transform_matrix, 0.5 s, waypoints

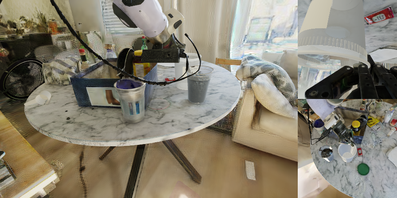R 714 -314 130, 77 6 -64, -13 99 -6, 7. Camera 101 -656 286, 68 57 -46, 61 -79 -6
matrix: -0.626 -0.131 0.769 0.714 -0.128 0.990 0.065 -0.314 -0.769 -0.058 -0.636 0.130; gripper: 0.007

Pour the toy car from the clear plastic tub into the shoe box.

matrix: -0.627 -0.127 0.769 0.713 -0.128 0.990 0.059 -0.315 -0.768 -0.062 -0.637 0.129; gripper: 0.032
